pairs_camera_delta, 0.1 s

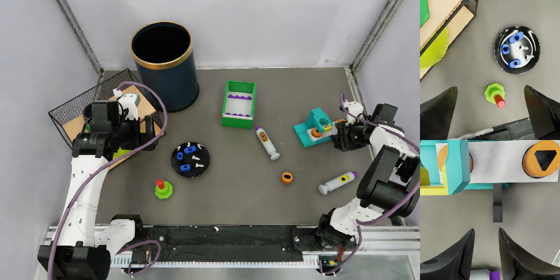R 473 11 1005, -19 -7 98, 96 -24 17, 32. L -210 -3 856, 26 -20 94, 97 6 -25, 88. Camera 965, -3 -48 -87

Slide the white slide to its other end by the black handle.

R: position x=+9 y=-26 z=+5 rotation rx=+6.9 ry=+1.2 rz=-2.0 grip=-1 | L: position x=+0 y=+0 z=+0 grip=+1
